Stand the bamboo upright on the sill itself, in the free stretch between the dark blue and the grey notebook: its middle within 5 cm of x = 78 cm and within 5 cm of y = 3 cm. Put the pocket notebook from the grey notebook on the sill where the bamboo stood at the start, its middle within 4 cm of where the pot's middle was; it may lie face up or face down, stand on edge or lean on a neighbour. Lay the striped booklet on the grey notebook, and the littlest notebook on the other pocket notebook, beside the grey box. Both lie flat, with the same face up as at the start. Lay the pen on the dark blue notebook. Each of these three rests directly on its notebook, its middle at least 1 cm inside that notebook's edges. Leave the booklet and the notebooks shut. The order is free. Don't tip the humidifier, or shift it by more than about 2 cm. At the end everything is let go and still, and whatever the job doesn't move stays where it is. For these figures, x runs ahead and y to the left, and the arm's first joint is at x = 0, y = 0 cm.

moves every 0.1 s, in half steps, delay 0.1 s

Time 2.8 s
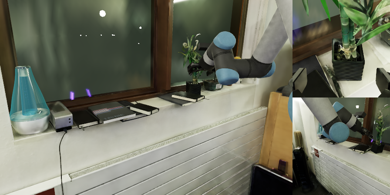C516 R570543516489556582599504511085

R506540508517498497500
R506534506514498497500
R506530503511500497500
R506524500508500497500
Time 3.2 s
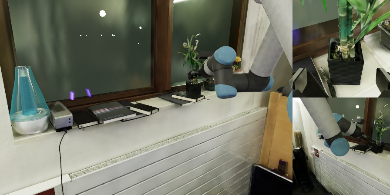C516 R571549518489547587599501512085

R504518499507500499500
R503512497
R501510499
R501508499
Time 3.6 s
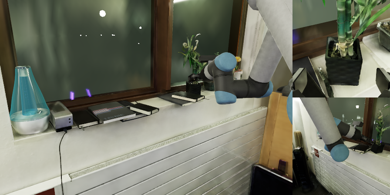C516 R571551518489543589599500512085

R501508499
R500506497
R500506497
R500504497
hold
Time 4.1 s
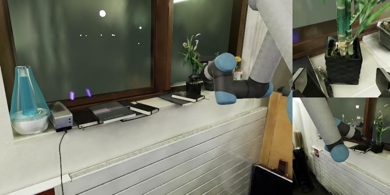C516 R572552518489544589599500512085

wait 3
R497514525
R493544581
R489570625500502500500
R491568615
R496536561
